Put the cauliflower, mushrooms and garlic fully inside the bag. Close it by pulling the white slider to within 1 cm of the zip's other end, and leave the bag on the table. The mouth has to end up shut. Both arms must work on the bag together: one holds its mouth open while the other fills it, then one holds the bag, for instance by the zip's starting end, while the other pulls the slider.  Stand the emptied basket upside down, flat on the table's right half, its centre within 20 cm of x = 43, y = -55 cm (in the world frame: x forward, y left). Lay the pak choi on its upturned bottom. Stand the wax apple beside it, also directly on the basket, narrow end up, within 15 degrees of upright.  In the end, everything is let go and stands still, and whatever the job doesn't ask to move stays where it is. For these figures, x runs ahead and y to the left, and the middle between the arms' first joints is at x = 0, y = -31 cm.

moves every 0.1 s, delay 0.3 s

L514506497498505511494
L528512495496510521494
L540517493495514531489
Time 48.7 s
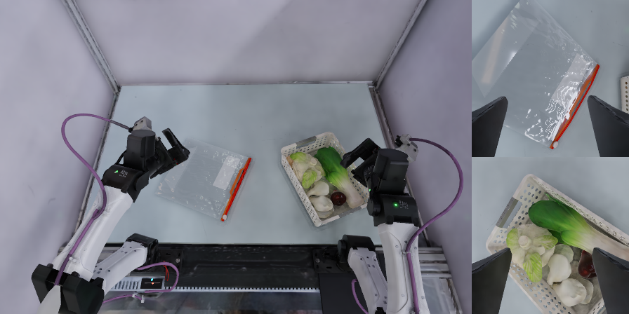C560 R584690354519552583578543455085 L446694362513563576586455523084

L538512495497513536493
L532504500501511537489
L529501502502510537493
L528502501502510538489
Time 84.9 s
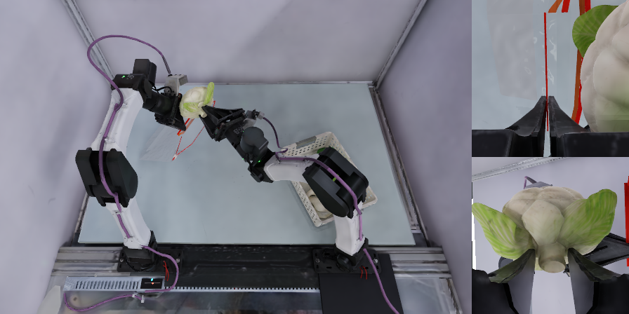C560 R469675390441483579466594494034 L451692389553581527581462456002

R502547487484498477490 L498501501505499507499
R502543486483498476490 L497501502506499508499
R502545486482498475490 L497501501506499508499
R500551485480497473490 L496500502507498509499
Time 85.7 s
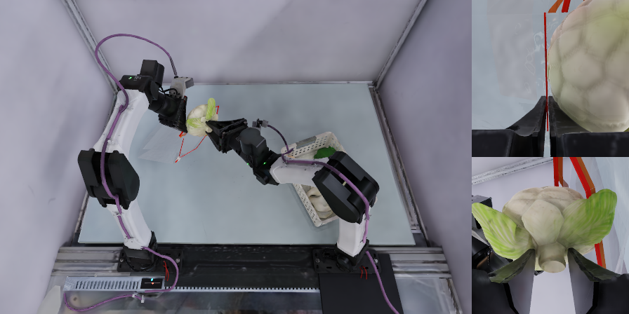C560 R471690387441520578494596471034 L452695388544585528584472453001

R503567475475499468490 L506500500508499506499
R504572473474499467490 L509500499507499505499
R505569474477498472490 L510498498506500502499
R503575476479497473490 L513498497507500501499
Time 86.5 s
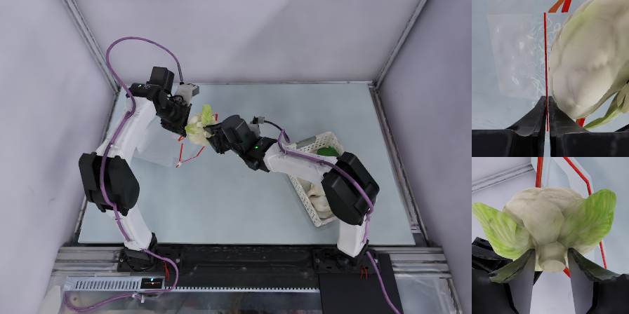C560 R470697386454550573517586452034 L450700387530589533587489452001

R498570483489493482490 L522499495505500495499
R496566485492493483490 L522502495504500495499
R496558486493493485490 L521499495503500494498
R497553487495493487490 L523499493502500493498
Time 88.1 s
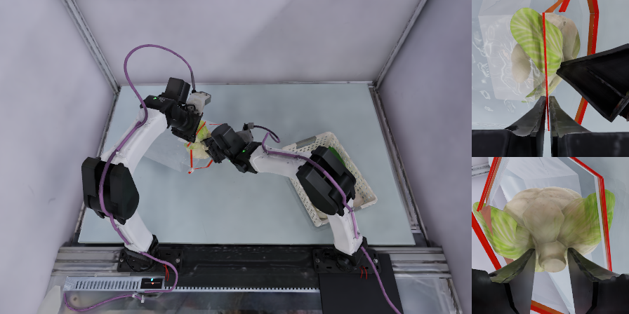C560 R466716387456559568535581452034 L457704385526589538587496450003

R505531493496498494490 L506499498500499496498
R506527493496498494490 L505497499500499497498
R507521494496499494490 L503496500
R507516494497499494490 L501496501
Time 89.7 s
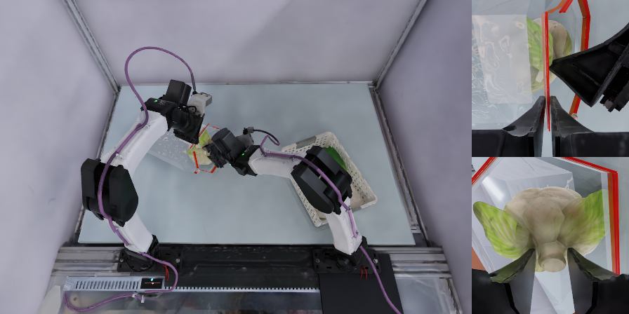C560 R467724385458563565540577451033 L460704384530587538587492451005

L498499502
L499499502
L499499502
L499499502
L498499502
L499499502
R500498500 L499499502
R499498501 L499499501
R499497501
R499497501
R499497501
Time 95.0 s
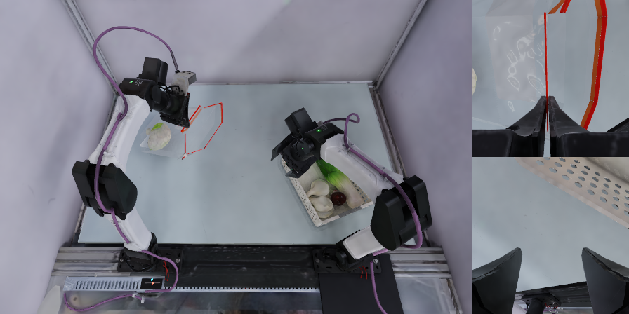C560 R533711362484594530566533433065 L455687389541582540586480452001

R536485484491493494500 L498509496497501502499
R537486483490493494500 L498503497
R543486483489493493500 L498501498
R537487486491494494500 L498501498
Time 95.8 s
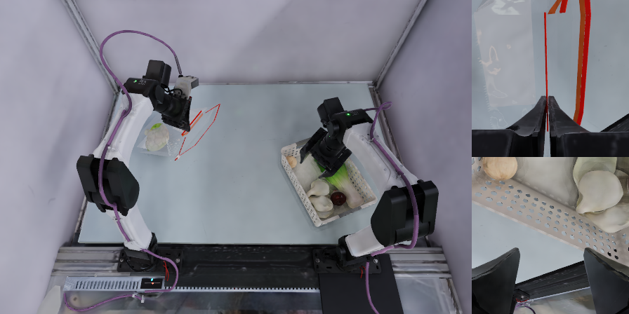C560 R557707356496599513574512434072 L455692388541585533585479451001

R519505491494496495500 L499497500
R511507491496496497500 L499497500
R509511491496497498500 L499497500
R507513492496498498500 L499497500
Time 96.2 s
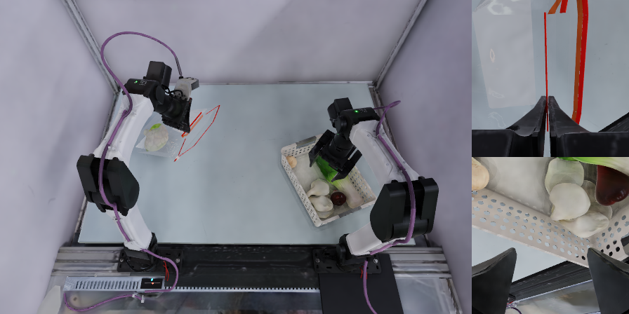C560 R564709355500600508576506435075 L455693388540585533585479451001

R507510496497499498500 L500496501
R506509498 L500497501
R506509498 L500498501
R507510497
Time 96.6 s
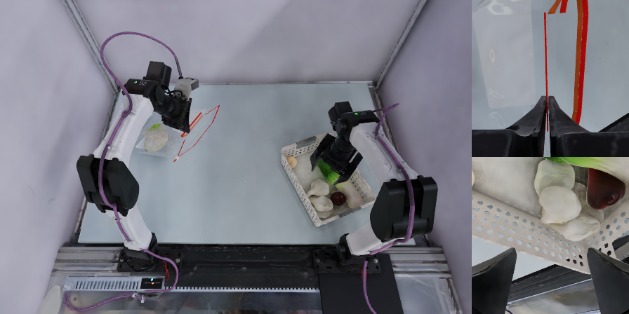C560 R565712353501600505578503437075 L454693387540585533585479452001

R506508498
R506505498
R504502498
R504501497
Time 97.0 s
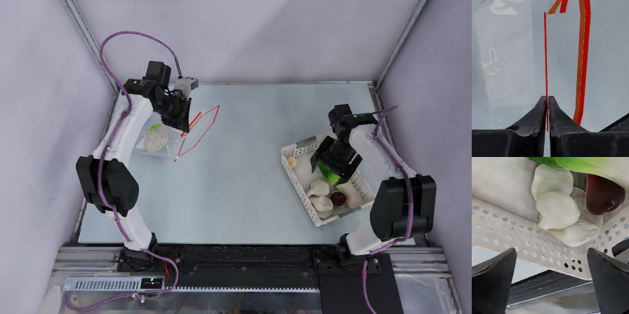C560 R566715354501600505578503437075 L454692387540585534585479452001

R504500497
R504500496
R503500496
R502500496
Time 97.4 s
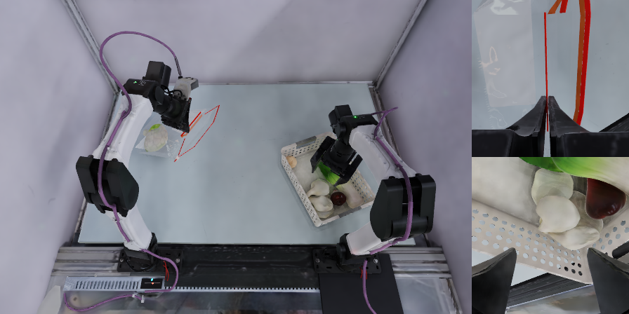C560 R566716354501600506578503438075 L454692387540585534585479452001

R501500496
R501500497
R500499497
hold
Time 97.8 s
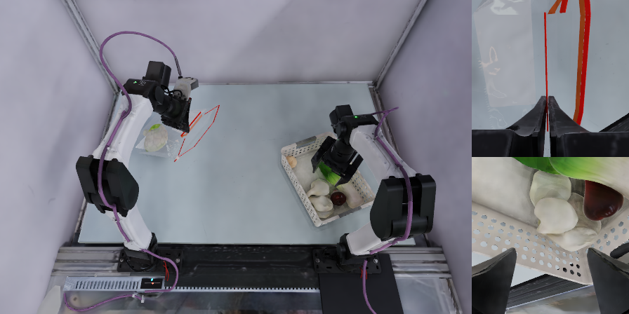C560 R567716354502600505578502438075 L454692387540585534585479452001

hold
hold
hold
hold
hold
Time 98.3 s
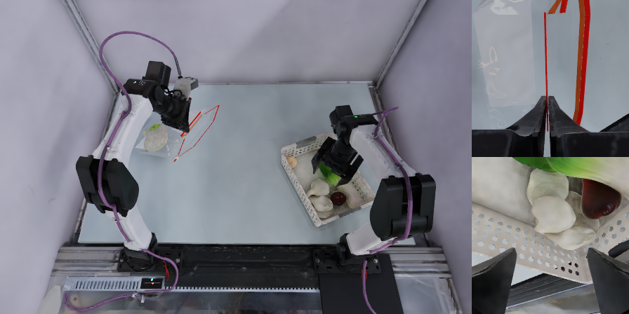C560 R567716353502600504578501438075 L454692387540585534585479452001

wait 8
R499514501
R498528500
R498528498
R498531501
R498528506
R498527506
R498526504
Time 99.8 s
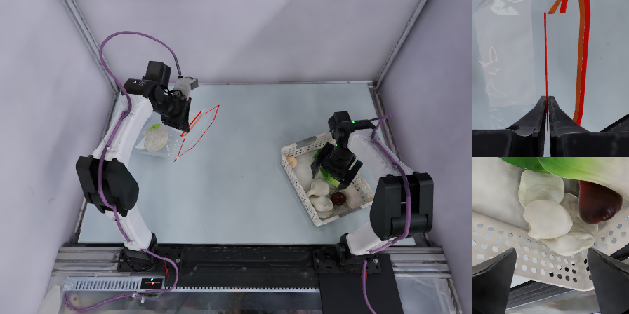C560 R567723351502600502578500438075 L454692387540585534585480452001

R497523505
R497521505501501500500
R498517504
R498515503
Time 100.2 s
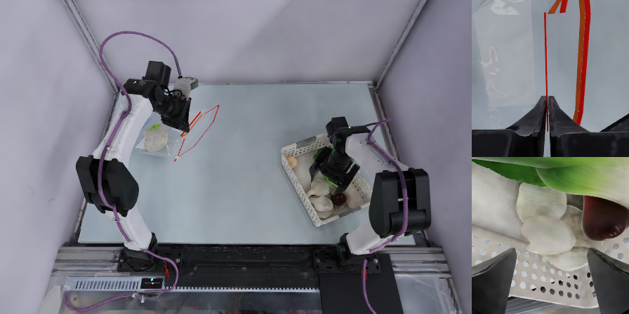C560 R567729351502600503578500438075 L454692387540585534585480452001

R498515502
R498516500
R498517500
R498516500
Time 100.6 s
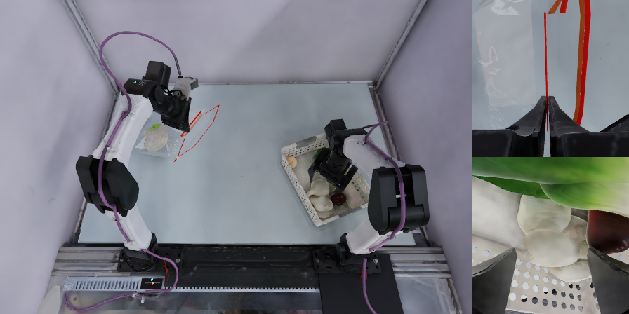C560 R567731352502600503578501438075 L454692387540585534585479452001

R498513501
R498510501
R498507500
R498507499500501499481
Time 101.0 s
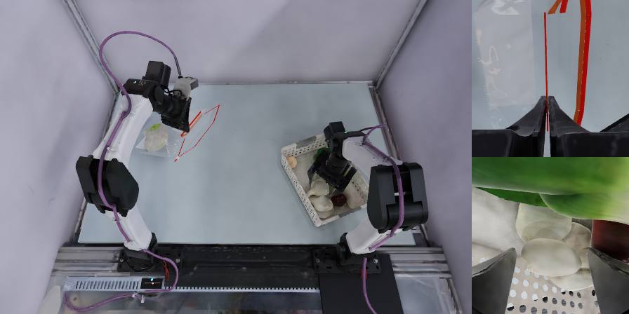C560 R567734352502600503578500438075 L454692388540585534585479452001

R498507498500501499481
R498506498500501500486
R499504500
R499503499
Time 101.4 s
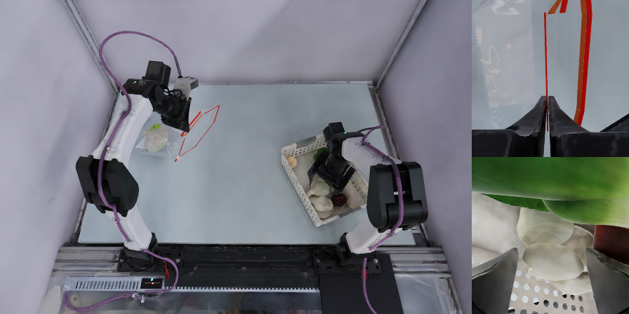C560 R567735352502600504578500438058 L454692388540585534585479452001

R500502498
R500501498499500500480
R500500499499500500480
R500500499499500500483
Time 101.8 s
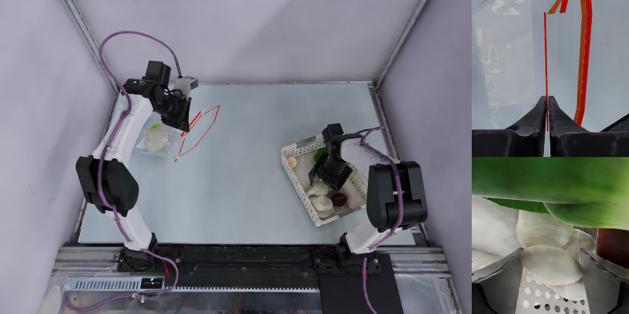C560 R567736353503600504578501437057 L454692388540585534585479452001

R500500499499500500485
R500500499499500500485
R500500499499500500485
hold
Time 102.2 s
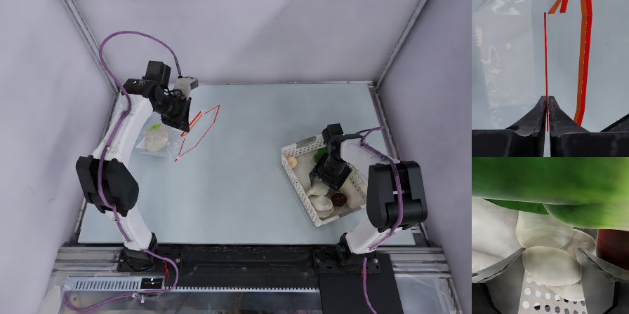C560 R567736353503600504578501437053 L454692388540585534585479452001

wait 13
R500484499 L503499498
R500468499500500502490 L506499497
R499448501502500504490 L508498496
R498432504505501506490 L508497495
R495420505509501510490 L510496493
R494416502510501513490 L511496492
R483423501510501518490 L508496493
R472430502511501522490 L505496495
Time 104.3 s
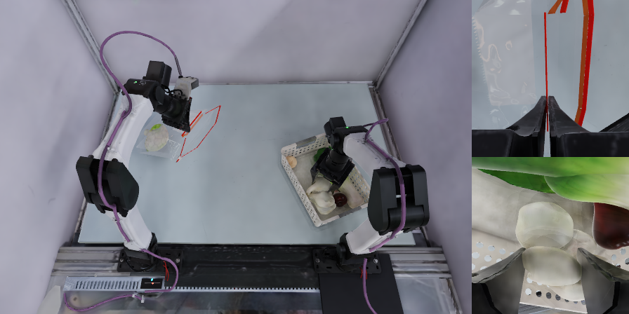C560 R566720355499600507576505435053 L456692387541585534585478452001

R454441507513501528490 L502497496
R442447514517503532490 L501498496
R432450521520505536490 L501498496
R425448529524505538490 L501498496
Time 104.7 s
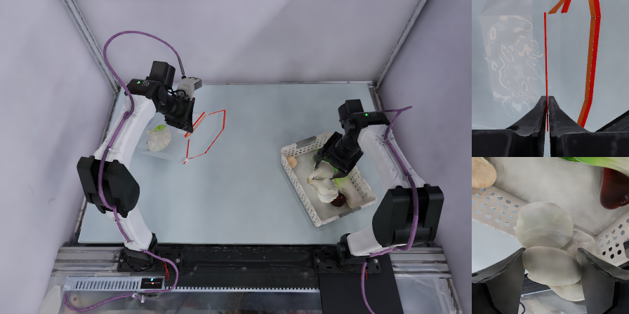C560 R560704356483597515572523434053 L458691387541585533585478452001

R423448533525505540490 L501498496
R423449534525506541490 L500500497
R423446537526506541490 L499502498
R424441538528507542490 L499504499
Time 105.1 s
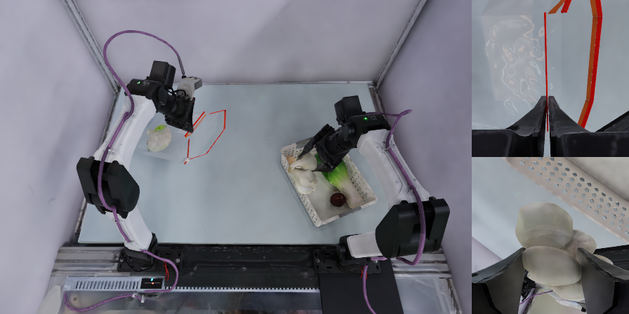C560 R543696360460587529559548436053 L458690386540585535585479452001

R425434540530507543490 L499504499
R427429540531507543490 L499504498
R431430540531506541490 L499504498
R435434541530507539490 L500504499
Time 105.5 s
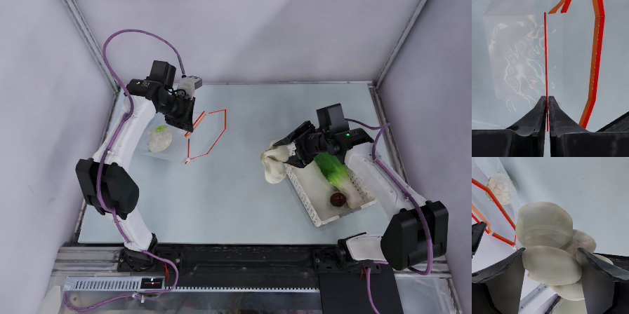C560 R522693367439566544536572441053 L458690386540585535585480452001

R443449542527507535490 L500503499
R449457539525507532490 L500502499
R454459537525507530490 L500502499
R457458534525507529490
